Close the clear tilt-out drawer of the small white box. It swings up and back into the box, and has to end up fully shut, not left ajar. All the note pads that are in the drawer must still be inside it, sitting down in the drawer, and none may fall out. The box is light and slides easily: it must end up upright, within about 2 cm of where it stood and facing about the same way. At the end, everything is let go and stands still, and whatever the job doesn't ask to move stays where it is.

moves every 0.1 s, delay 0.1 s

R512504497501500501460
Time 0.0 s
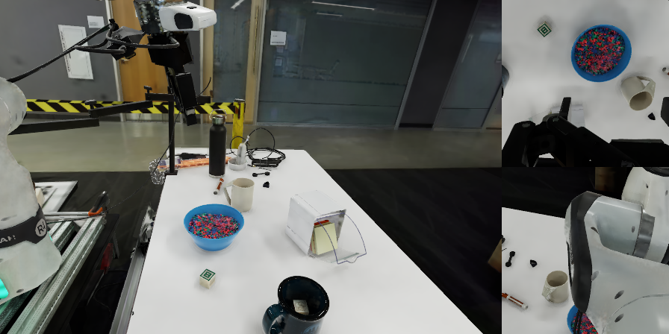C524 R470537393516597519458489590088e347463341

R524508495502500501460
R547515489503500502460
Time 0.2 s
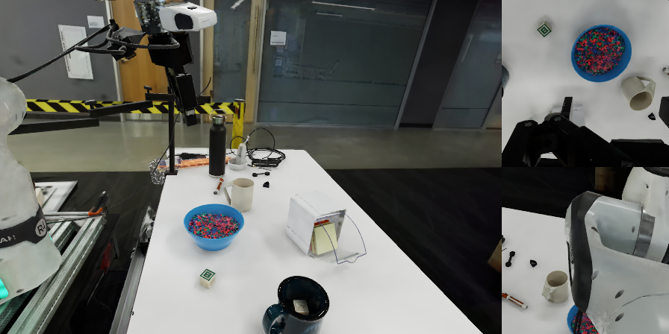C524 R472538392516597519459489591075e348462341

R566521485504499503460
R580525482505498505460
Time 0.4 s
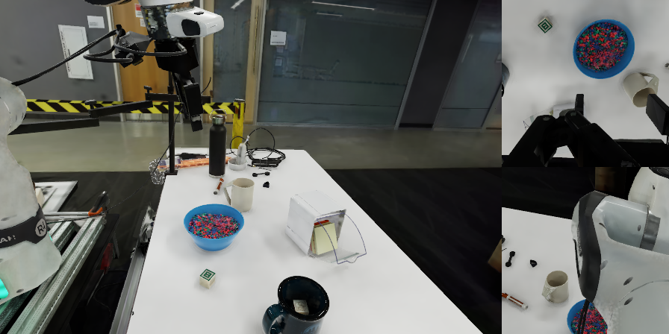C524 R478540390516596521459487590055e354459342

R588529482505498506460
R591532483505498506460
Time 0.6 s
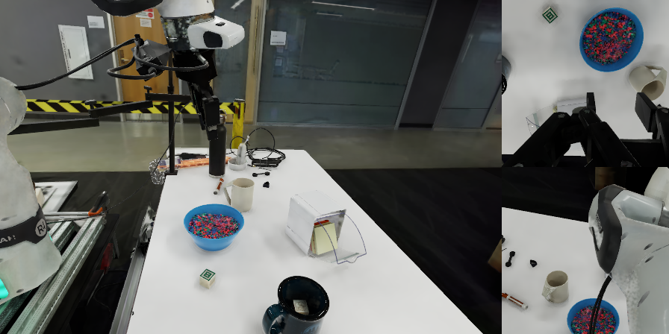C524 R485543387514596524459484590041e362455344

R592534486505498505465
R591535487505498505475
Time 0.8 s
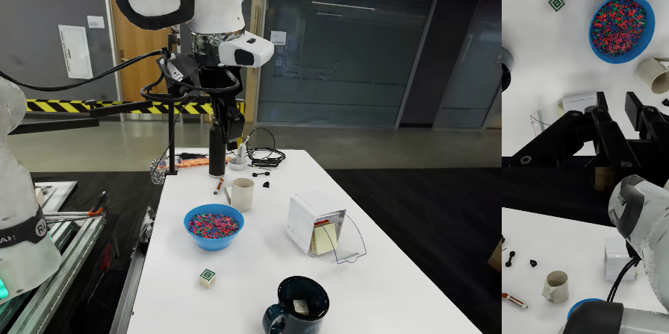C524 R500549383511596527460479589016e380451348

R590535488505498504484
R590536487504498504494
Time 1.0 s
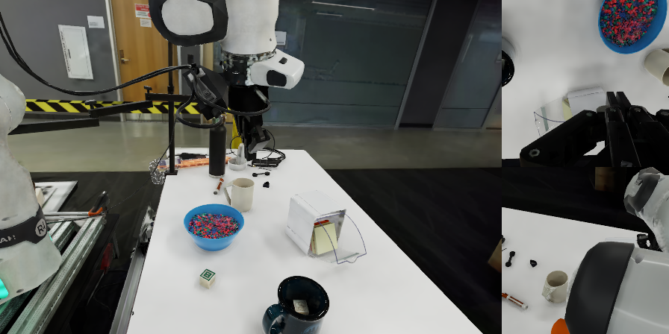C524 R511554381509595531461475588000e394450352

R590538486504497503500
R587540486504497504500
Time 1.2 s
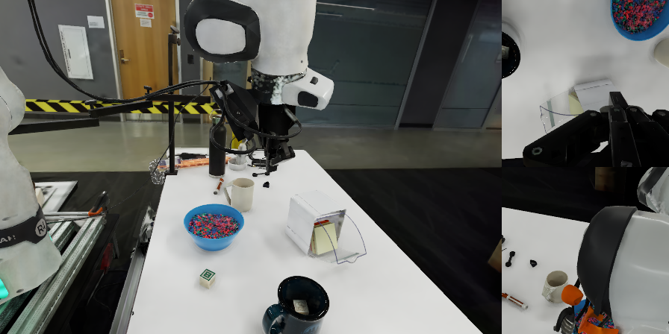C524 R523559378508594533461473588000e407451356

R586542486505497504500
R584545485505497505500
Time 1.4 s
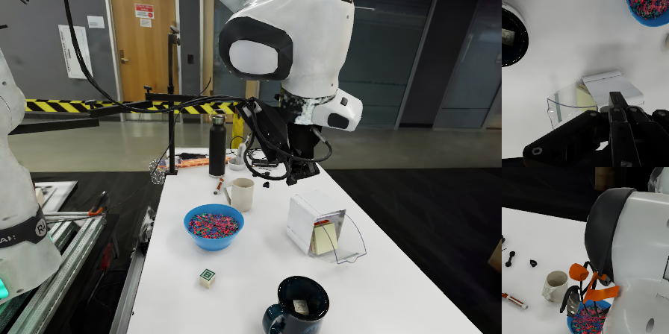C524 R534565376506593535462470587000e421455360

R583546484506497504500
R581549485506496504500
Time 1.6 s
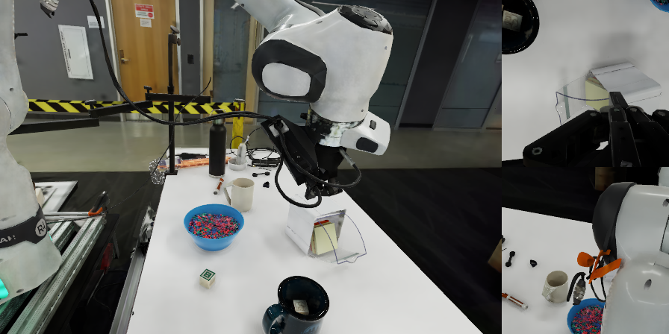C524 R544572373504593537462467586000e433462362

R580551486506496504500
R572548490506497503500
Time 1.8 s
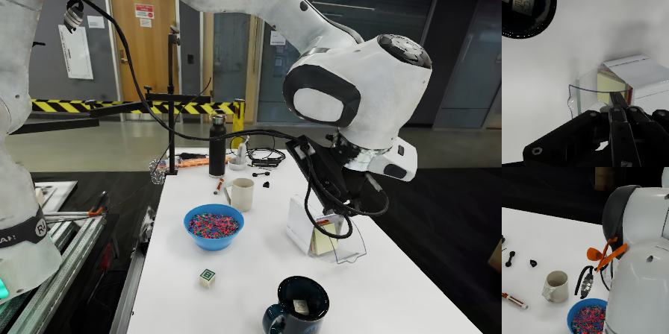C524 R554579370502592540463464585000e444471363

R564544493506497503500
R550533496505497502500
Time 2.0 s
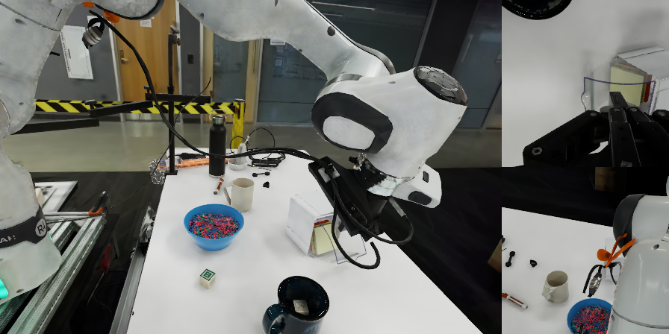C524 R560585368500591541463462585000e452478362

R539523498504497501500
R527510501504498500500
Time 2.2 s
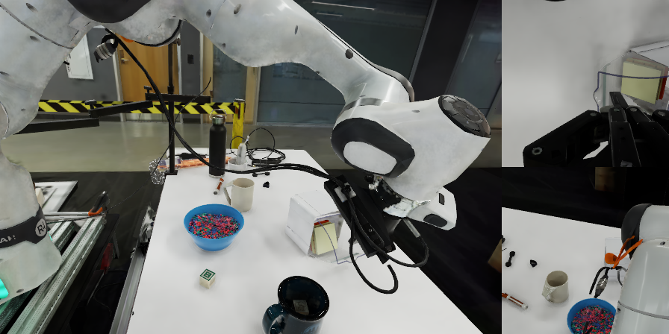C524 R567593367498590543463460584000e459487360

R518500503503498499500
R512494503503499499500
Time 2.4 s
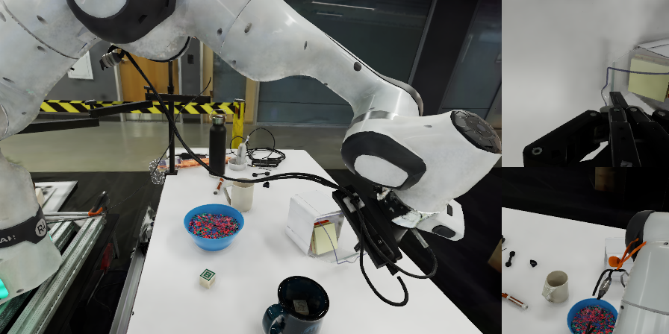C524 R570595366498590543463459583000e461491360

R508492503
R506493503
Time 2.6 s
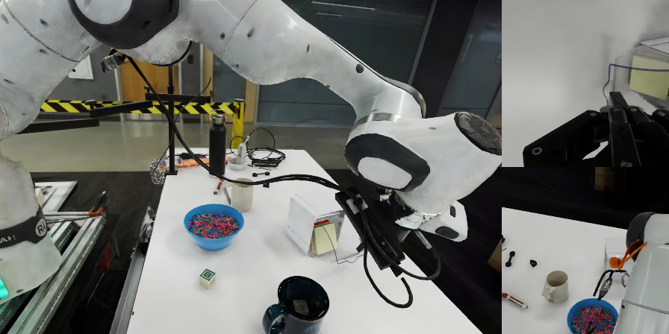C524 R570595367498590543462460583000e462492359

R505494503
R504496502
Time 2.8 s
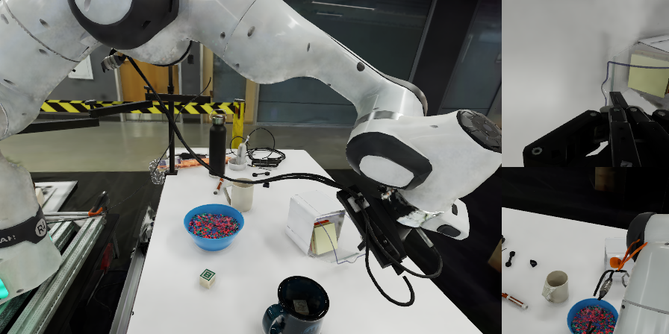C524 R571594367498590544462459583000e462492359

R503499501
hold
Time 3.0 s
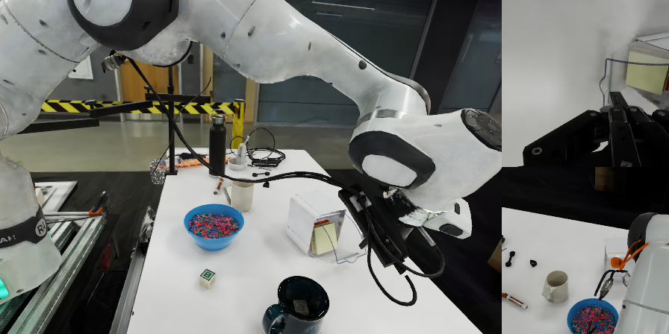C524 R572593367498589545462458582000e462492359

hold
hold
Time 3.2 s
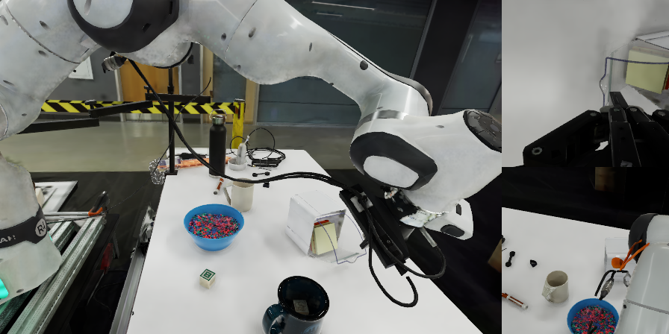C524 R572593367498589545462458582000e462493358

hold
hold
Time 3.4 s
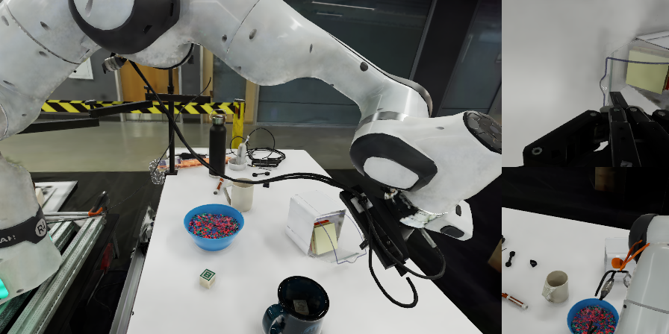C524 R572593367498589545462458582000e462493358

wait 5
R504518508
R509536517500499500500
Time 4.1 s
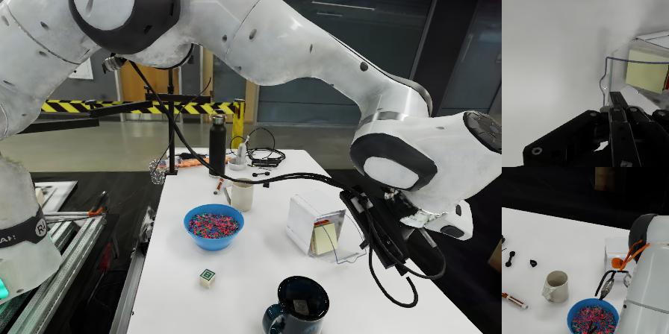C524 R572593368498589545462457582000e463494359

R509557518
R510573515
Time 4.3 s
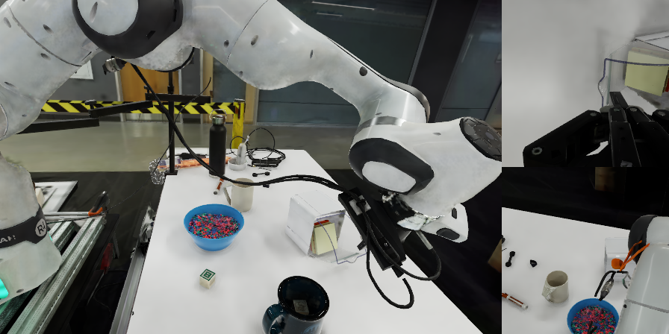C524 R572597370497589546462456581000e464496359

R506573515
R501565517
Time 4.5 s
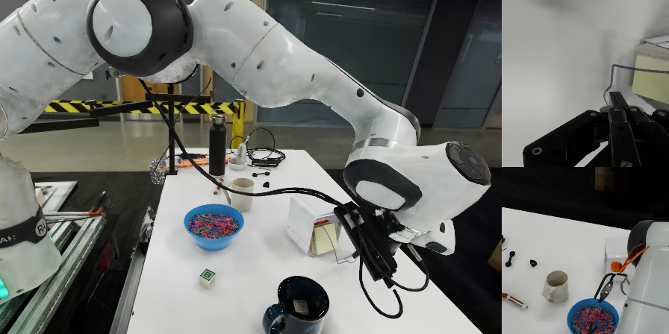C524 R572611373496589546462456581000e466502360

R500548518
R499534518499499497500
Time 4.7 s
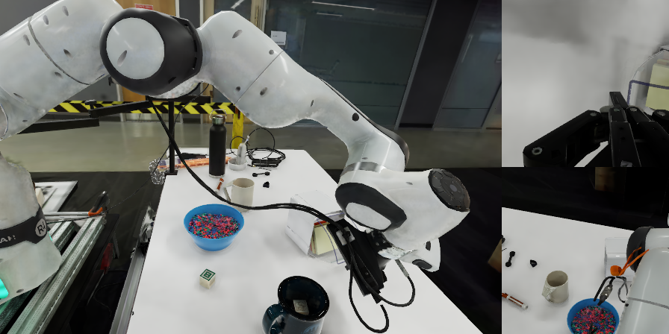C524 R571620376496589546462456581000e468507361

R500516515498499497500
R500505512498499497500
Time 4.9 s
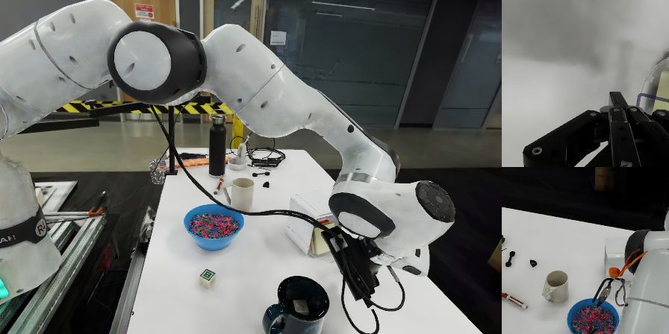C524 R570624379496589546462456581000e468508362

R499493509
R497485508
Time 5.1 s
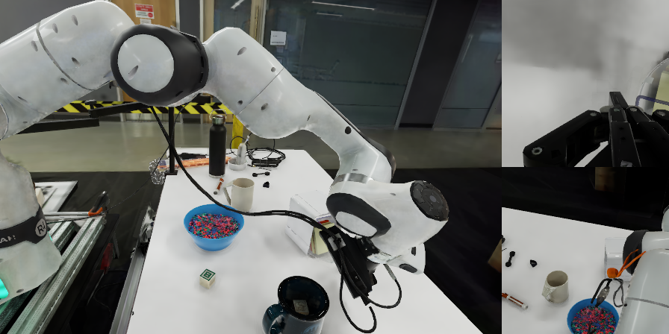C524 R571624381496589546461457581000e468509363

R494476510
R490468514
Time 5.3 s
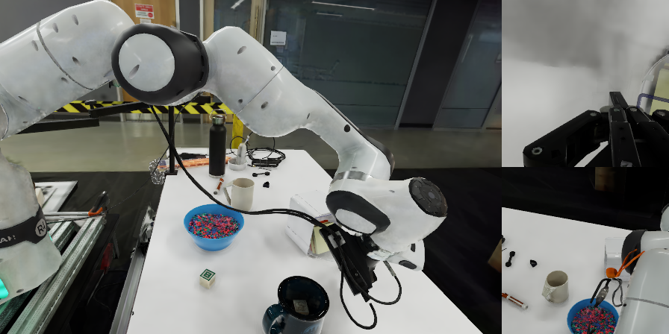C524 R571623382496589546460457581000e468508363

R484464519
R480463523
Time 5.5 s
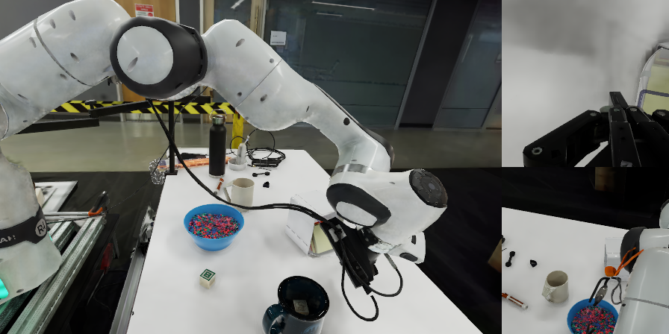C524 R571618384497589546459457580000e467504364

R477467524
R475472524
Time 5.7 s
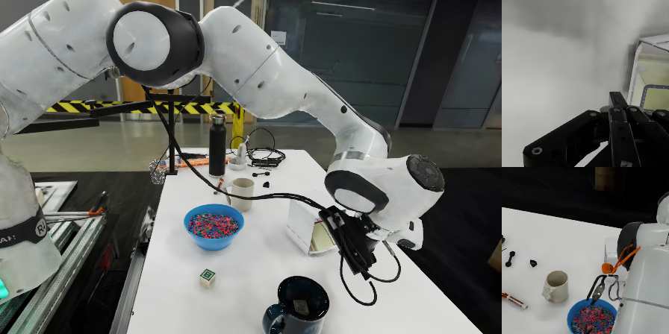C524 R570612389497588547459456580000e465500366

R477480518498502501500
R479486513498502500500
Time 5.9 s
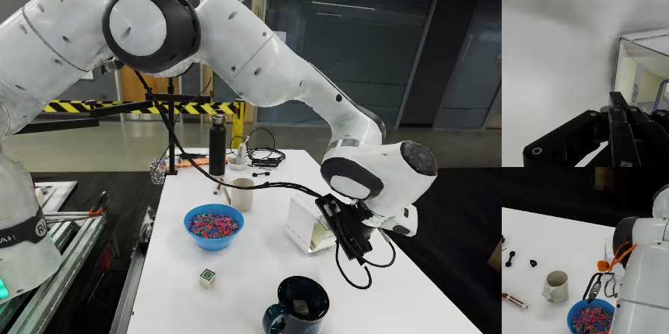C524 R568610392497588547459456580000e464497367

R484492505498503500500
R487496500498503500500
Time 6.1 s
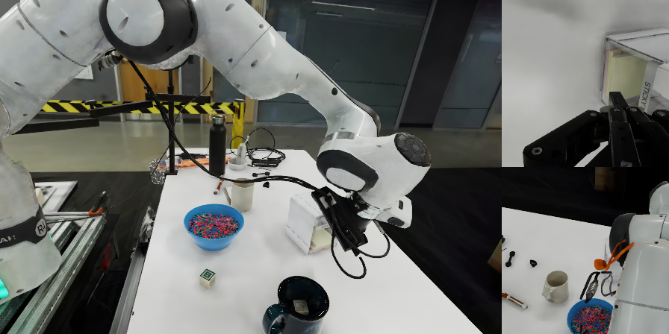C524 R567608395496588547459456580000e463495368

R490497498498503500500
R492497497498502500500
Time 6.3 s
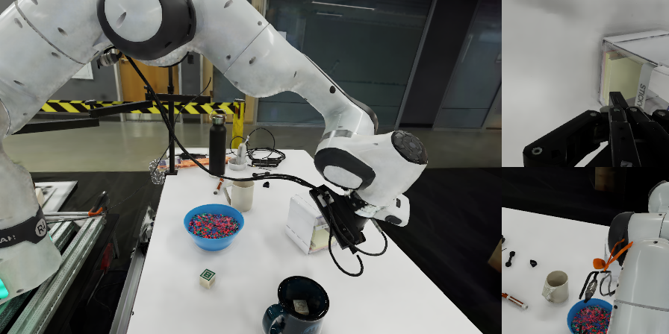C524 R566607395496588547459456580000e462494369

R493497498498502500500
R493497498498502500500
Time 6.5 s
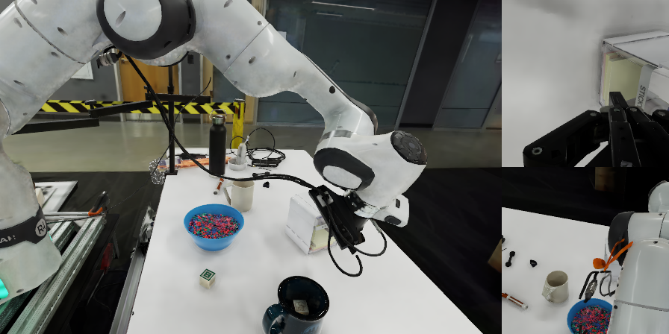C524 R566607395496588546459456580000e462494369

R493497499
R494498499
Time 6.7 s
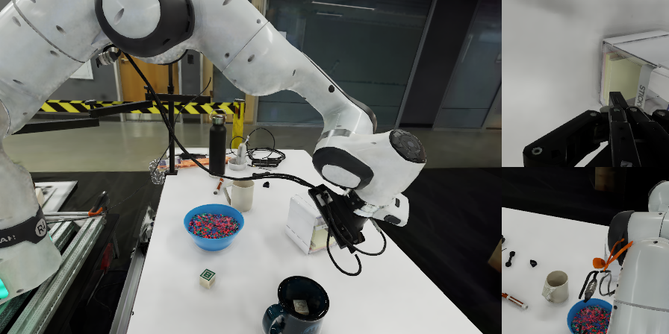C524 R565607395497589546460457581000e461493369

R495500499
R497501498
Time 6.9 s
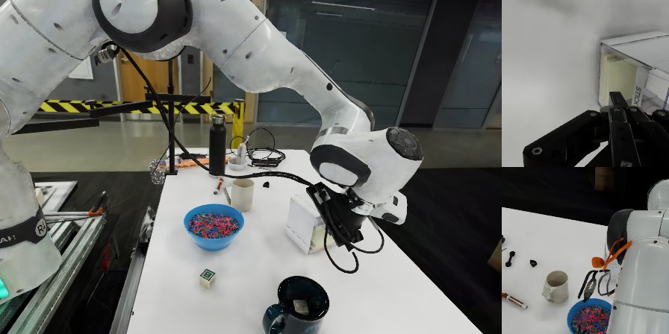C524 R564606395498589546461457581000e460491369

R499502498
R501502499
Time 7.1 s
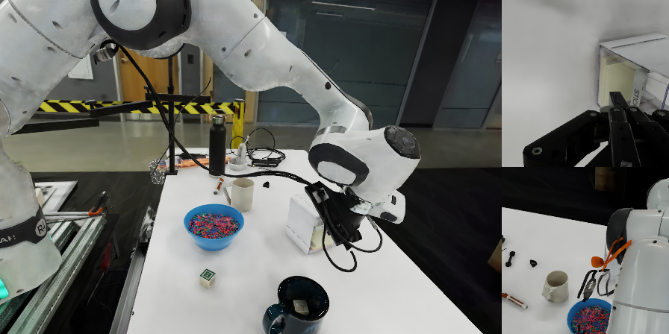C524 R564606395497589545461457582000e460491369

R502502499
R502501500
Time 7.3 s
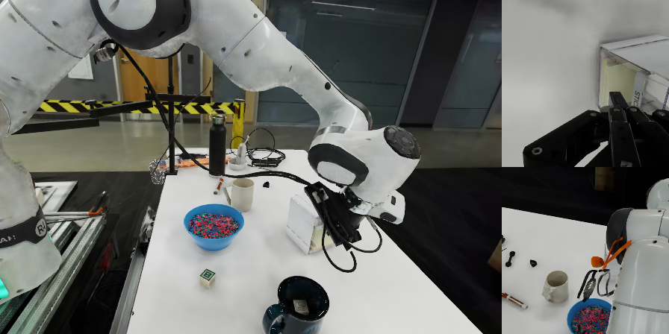C524 R563606395497589545461458582000e460491369

R502501500
R502501500
R502501500
R502501500
R502501500
R509482488500500500540
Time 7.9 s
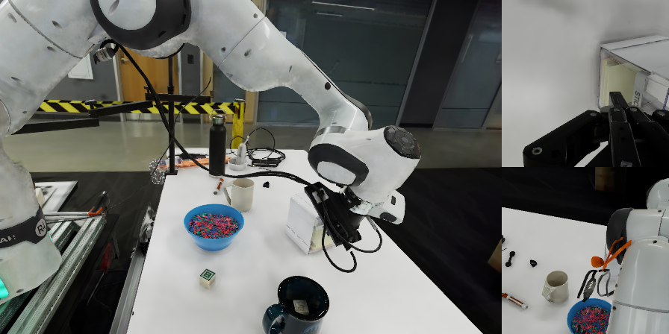C524 R563606395497589545461458582000e460491369

R515463475500500500540
R520446464500500500540
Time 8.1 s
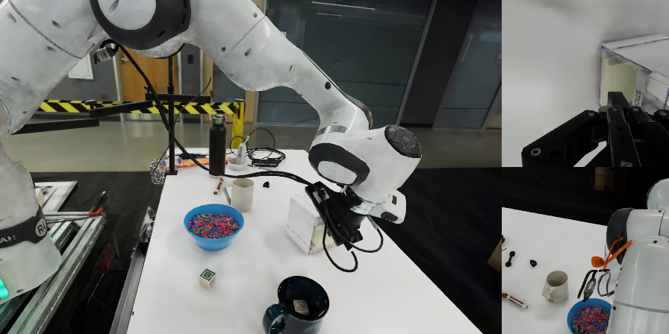C524 R564605393498590544461458582008e460490368

R520435458501500501540
R512450469501500501540
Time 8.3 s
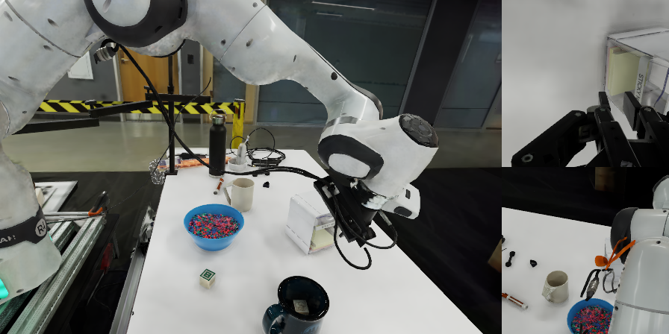C524 R568598388499590544460459582027e460489366

R505470483501499502540
R498489496501499502540
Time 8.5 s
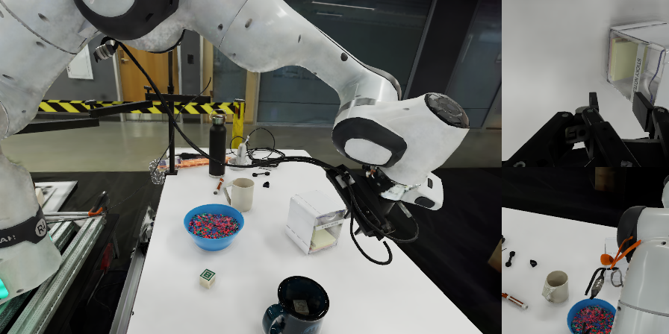C524 R571589382500589545461459582045e459488363

R496500502500498502538
R496503503500498502529
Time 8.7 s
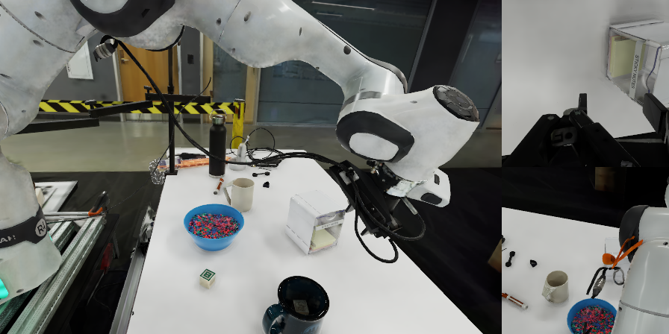C524 R571587381500589545461458582064e459487362

R496503503500499502520
R498502501500499502510
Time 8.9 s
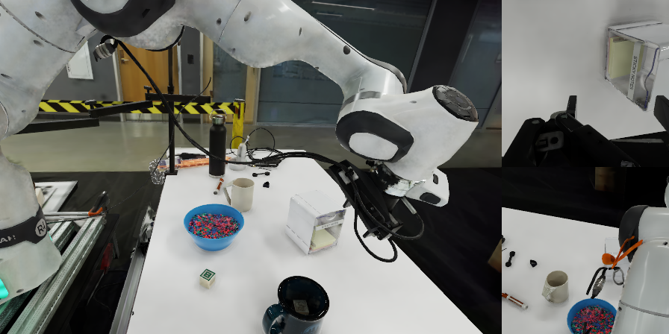C524 R570588382499589545461458582083e459487362

hold
R501500498
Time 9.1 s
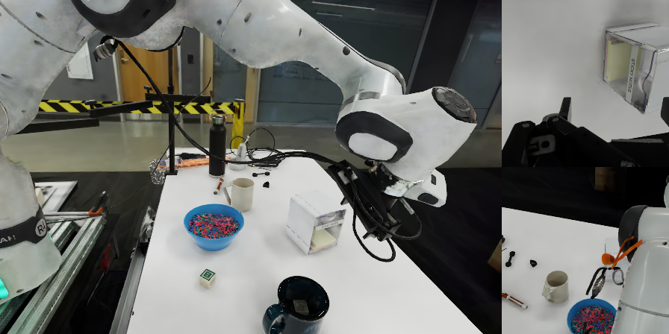C524 R570588382498589545461457581088e459487363

R503500498
R503500500
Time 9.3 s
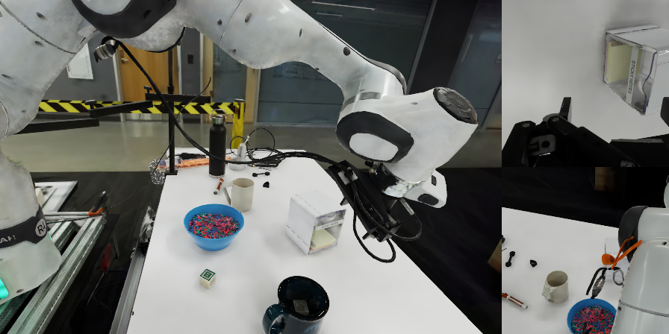C524 R569588382497589545461457581088e459488363

R502500501
hold
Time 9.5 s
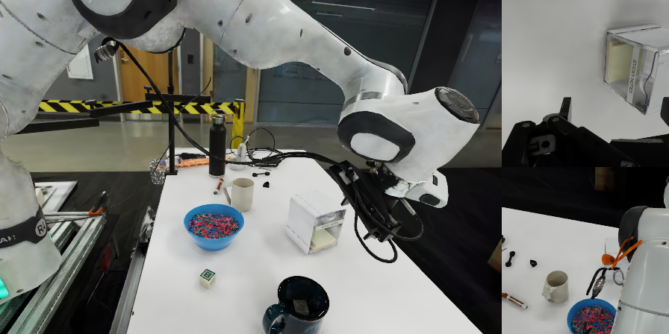C524 R570588382497589545461458582088e459488363

hold
hold
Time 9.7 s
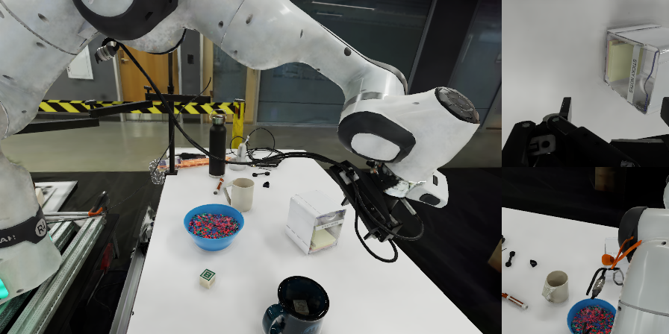C524 R570588382497589545460458582088e460488363

hold
hold
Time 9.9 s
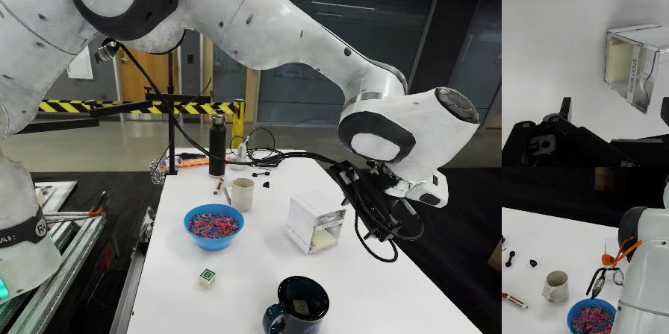C524 R570588382497589545461458582088e460488363

hold
hold
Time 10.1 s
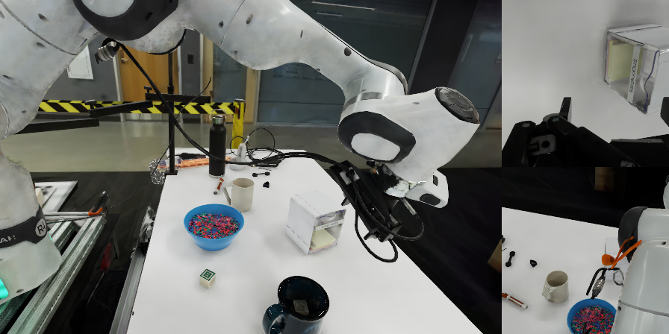C524 R570588382497589545461458582088e460488363

hold
hold
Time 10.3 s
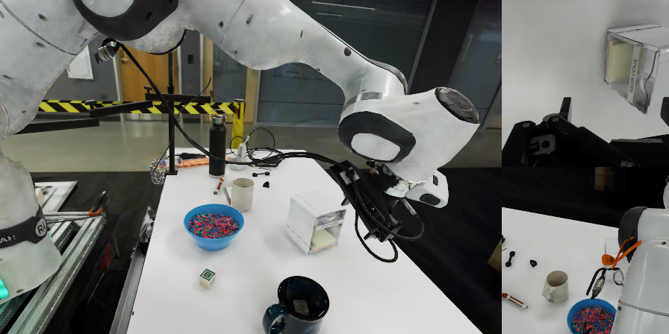C524 R570588382497589545461458582088e460488363

hold
hold
